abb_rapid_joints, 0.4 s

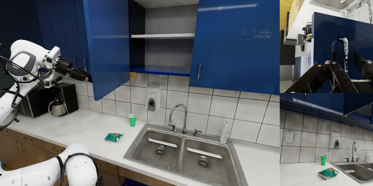R joints -34 -82 29 -122 -11 91 39, 196 39 661, 42 -78 -47, 88 47 0, 34. Camera -361 -432 824, 88 34 -32, 36 -93 0
MoveAbsJ [-34.1,-81.8,28.6,-122.2,-11.3,91.1,38.6], vmax, fine, tool0;
g_MoveTo 33.7;

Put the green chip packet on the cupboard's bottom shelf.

MoveAbsJ [-34.0,-81.2,29.2,-118.5,-11.3,88.0,38.6], vmax, fine, tool0;
g_MoveTo 34.1;
